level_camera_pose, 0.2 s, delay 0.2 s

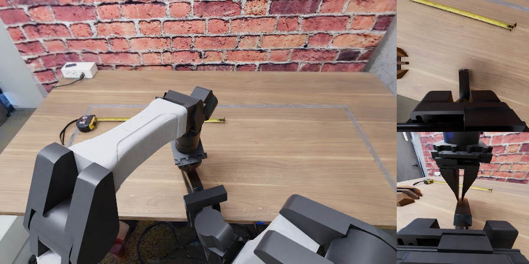R -14 615 322, -28 22 93, 96 -1 29, 34. L -35 537 369, -10 94 33, 97 1 26, 8. Camera 624, -1 72 69, 100 2 0
R496654330472522593596499529034 L491634342490594533597501526008

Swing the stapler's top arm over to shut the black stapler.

R496654330472522593596499529000 L492639341491595529596501527008
